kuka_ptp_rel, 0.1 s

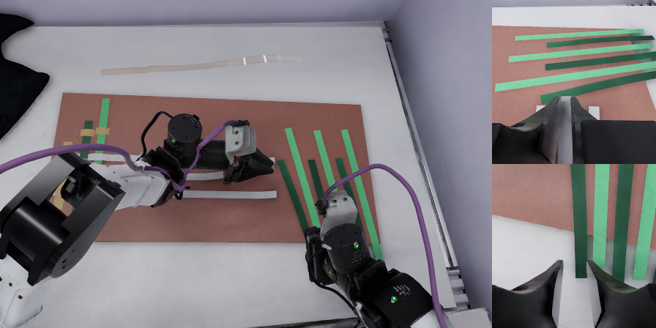R joints 30 41 20 -33 11 16, 172 -230 50, 60 12 -79, 19 -98 -1, 25. L joints -40 133 72 53 52 4, 342 -143 77, -2 -100 -9, -100 2 2, 14. Camera 18 -1 847, 39 -12 -91, -4 -99 11

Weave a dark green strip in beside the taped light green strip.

R: PTP_REL {A1 0.20, A2 0.02, A3 0.06, A4 -0.02, A5 0.39, A6 0.40}
R: GRIP(26.1)
L: GRIP(6.3)
